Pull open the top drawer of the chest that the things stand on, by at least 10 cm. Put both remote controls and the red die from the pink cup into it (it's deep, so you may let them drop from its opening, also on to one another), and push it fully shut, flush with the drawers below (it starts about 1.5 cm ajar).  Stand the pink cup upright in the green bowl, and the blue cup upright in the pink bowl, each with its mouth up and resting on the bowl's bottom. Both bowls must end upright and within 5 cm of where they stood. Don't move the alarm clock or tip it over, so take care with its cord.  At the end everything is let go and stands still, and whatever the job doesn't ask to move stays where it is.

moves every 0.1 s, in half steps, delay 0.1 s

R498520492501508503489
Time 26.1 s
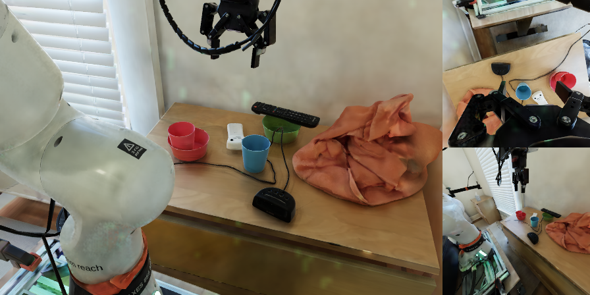C537 R508571414495599485416504554089e452485321

R494540482502516508489
R492566474504526512491
R491582469507534516500
R490590466508538517491
R489590465508540517491
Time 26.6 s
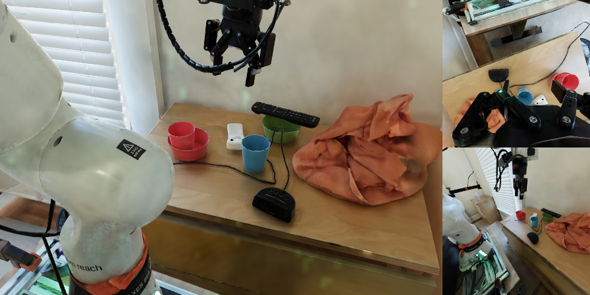C537 R507580410487598486422499563077e452485321

R486590466508540517492
R485588467507540516500
R485588467508540514490
R485588467508540514490
R488588467507542516492
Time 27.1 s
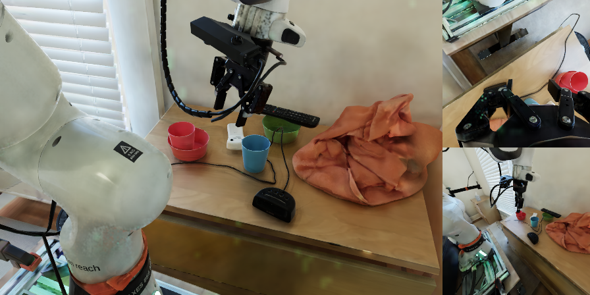C537 R505596403474596493439489578062e453485321

R488588467507542516500
R489588465507542516490
R488588467507540516490
R488588467507540516491
R490588466507540516500
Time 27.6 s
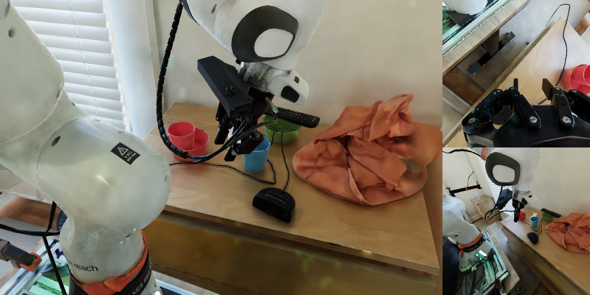C537 R502612397463593504461481590048e456485323

R492588467507538516490
R493590465507538516490
R494590464507536516490
R495592462505536515500
R495592462505536515500
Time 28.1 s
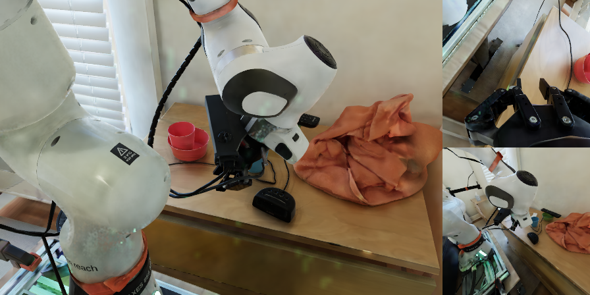C537 R500628391455588517487474596038e463484329

R495592462505534515500
R498594461503534514490
R501596461503534511490
R511598462504534505492
R525598464504532498500
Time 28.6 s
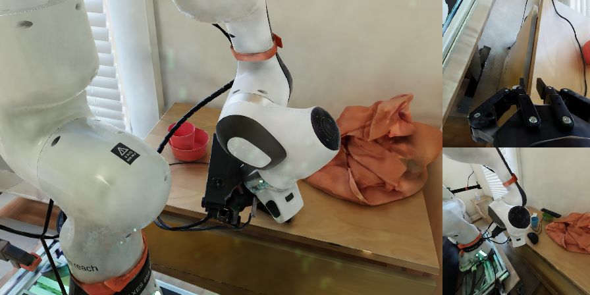C537 R498643385452581533513469594028e475486343

R549592469505530484500
R566582472506526475500
R557560479504518479500
R558544486503514476500
R558532493504510474500
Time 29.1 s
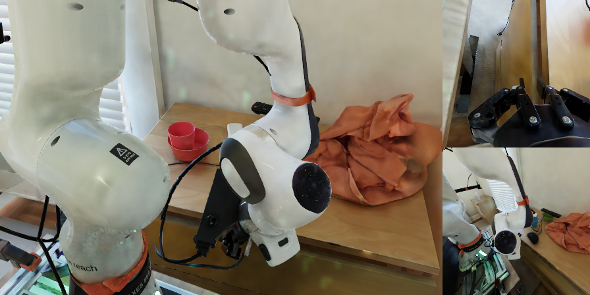C537 R504657381466583544527463589028e486493359

R556526497505510473500
R550520495503508476500
R542518493502506478500
R536516494502506482500
R532514494500504484500
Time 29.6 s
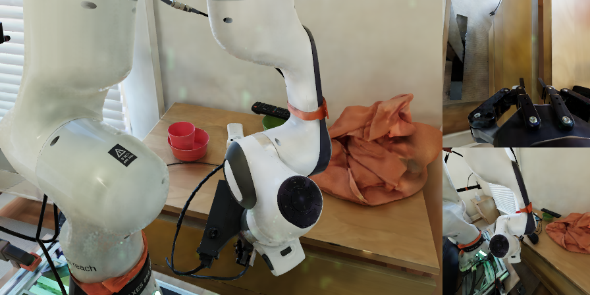C537 R512661381480585549527457586028e490496363

R530512493499504486500
R527510493499504486500
R527510493499504486500
R523508493500504488500
R519506493499502490500
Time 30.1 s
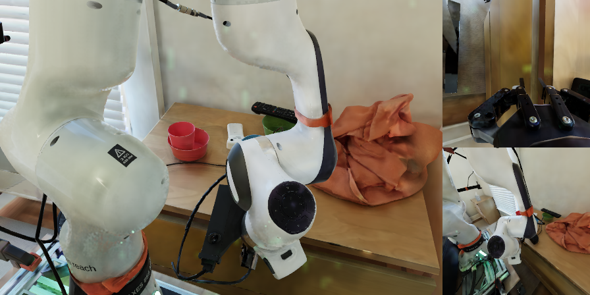C537 R516663381488585550526454585028e491497365

R513504494499502495500
R510504495
R508502495
R508502495
R506502494
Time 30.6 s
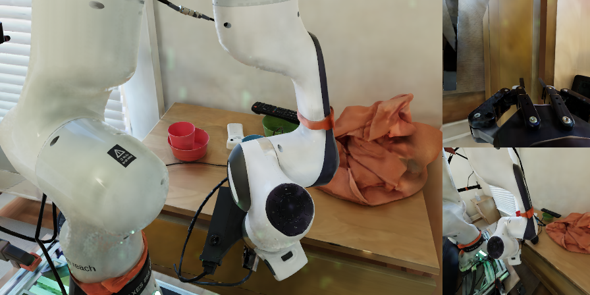C537 R518664381490586551526453584028e492498365

R505500496
hold
hold
hold
hold
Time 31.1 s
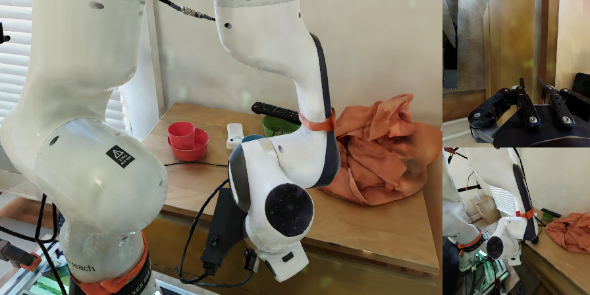C537 R518664380491586550526453585028e493498365

R503508511
R505516522
R507520523
R504524521
R502524515
R503522518
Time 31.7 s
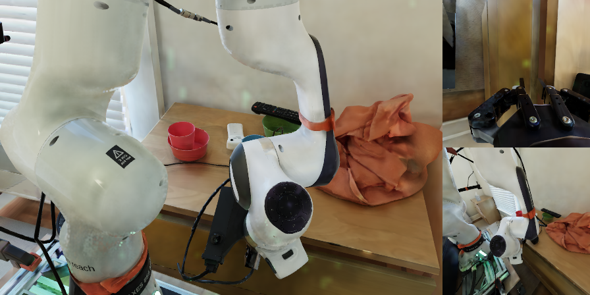C537 R519666383492586550526454585028e494499367

R504518516
R502514515
R499510513
R498508511
R496508510
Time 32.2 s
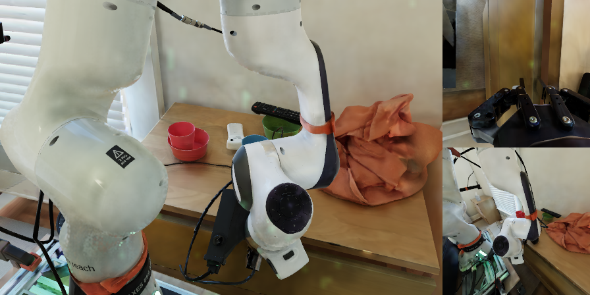C537 R520668383492587549526455585028e495502370

R496510510
R496512510
R496514510
R496516510
R496518510
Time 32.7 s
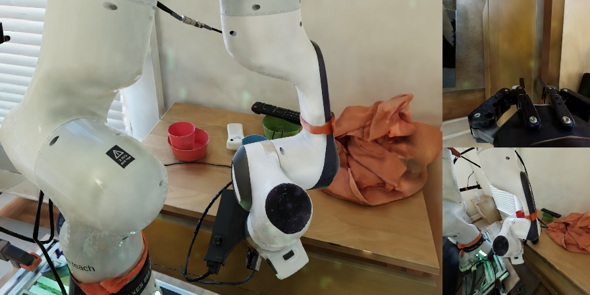C537 R520668383492587549525454585028e495502370

R496520510
R496522510
R495526509
R496528507
R493532500
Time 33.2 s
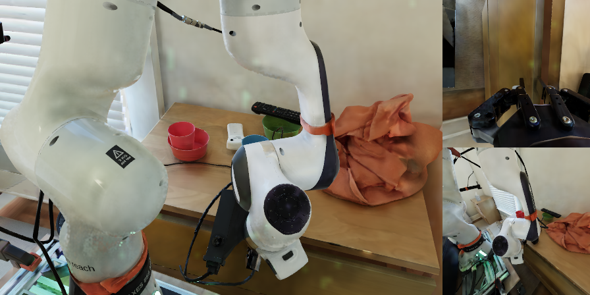C537 R520669383493587549525454585028e495502370

R489538491
R488542481
R484546472
R479546457497498505500
R476546443494498506500
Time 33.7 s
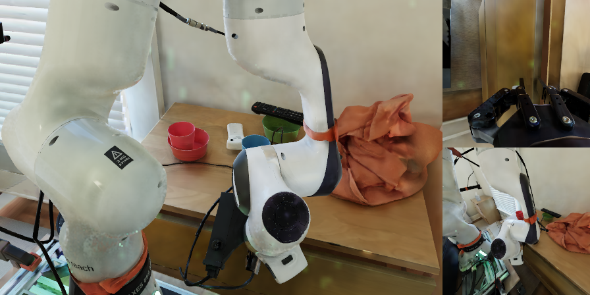C537 R520669384494585553525450583029e497502369

R471546428491498506500
R468546415487498506500
R463546403486498508500
R461546394483498508500
R465536411483498508500
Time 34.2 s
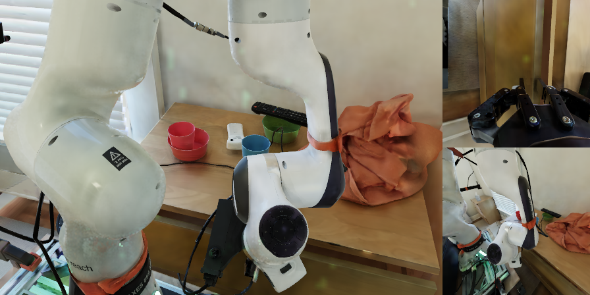C537 R519669381495583555524447582029e498503369

R472526431482498510500
R481506462482498510500
R489488491480496509500
R496484514480498509500
R503480537483498508500
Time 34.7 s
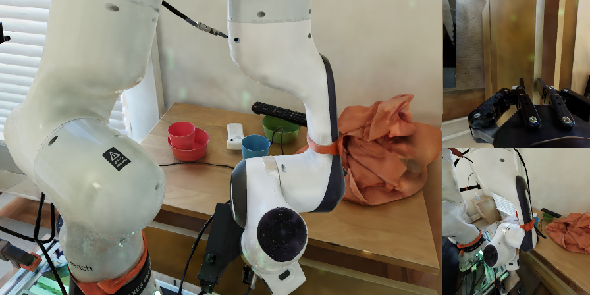C537 R518669376494586551525452584029e498502368

R503496542490498508500
R501512536494500506500
R498530518496500507500
R498542508497502505500
R494538494494502506500
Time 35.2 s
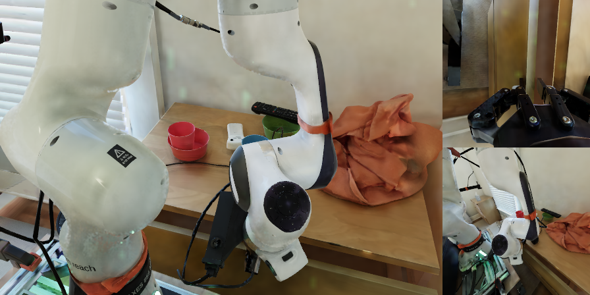C537 R519669381492589546524457587029e495502370

R488530481491502506500
R485518467489500507500
R478512451481500507500e502504504
R470510426469502509500
R463506403456502511500
